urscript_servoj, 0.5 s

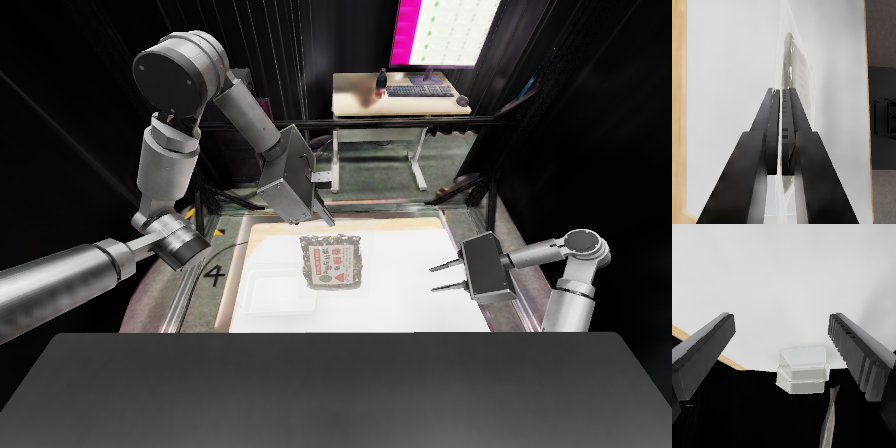R joints 113 -79 -66 -93 47 122 98, 419 -278 131, 11 63 -77, -99 17 1, 55. L joints -148 -105 134 -101 -59 116 0, 439 13 375, -4 -45 -89, -100 -3 6, 2. Torso joints 544. Base. Head 0 52. Camera 143 -1 738, 62 1 -79, 0 -100 -1
servoj([1.9655, -1.3754, -1.1526, -1.6267, 0.8189, 2.1230, 1.7135]) # right
rq_move(102) # right
servoj([-2.5894, -1.8408, 2.3366, -1.7541, -1.0261, 2.0248, 0.0044]) # left
rq_move(249) # left
set_torso([0.544])
set_base([0.000, 0.000, 0.0000])
set_head([0.0001, 0.9065])

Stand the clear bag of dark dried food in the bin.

rq_move(103) # right
servoj([-2.5278, -1.5070, 2.1152, -2.1279, -1.2895, 2.2180, -0.0095]) # left
rq_move(255) # left
set_base([0.000, 0.000, 0.0030])
set_head([0.0001, 0.9050])
